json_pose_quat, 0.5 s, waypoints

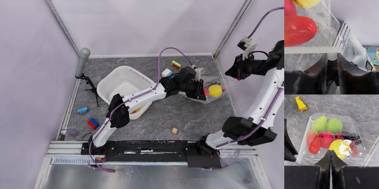R 301 -373 341, 67 41 -62, 51 -86 -2, 0. L 229 -285 220, 6 -89 -45, -59 -40 70, 16. Camera -112 15 853, 50 3 -87, 1 -100 -3
{"right": {"position": [0.301, -0.373, 0.341], "rotation": [0.125, -0.869, -0.235, -0.417], "gripper": 0.000}, "left": {"position": [0.229, -0.285, 0.220], "rotation": [0.490, 0.814, -0.248, 0.189], "gripper": 0.016}}

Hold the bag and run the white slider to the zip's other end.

{"left": {"position": [0.137, -0.260, 0.121], "rotation": [0.367, 0.719, -0.446, 0.387], "gripper": 0.000}}
